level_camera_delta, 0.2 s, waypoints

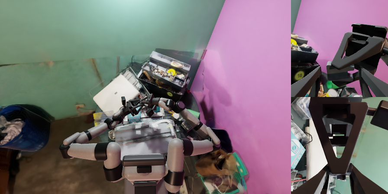R -30 939 547, -88 42 24, -36 -90 24, 27. L -37 942 544, 88 -26 40, 29 -37 -88, 54. Camera 1247, -1 85 53, 100 1 0

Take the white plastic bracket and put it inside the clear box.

R501500500500500500495 L501499500500501499489
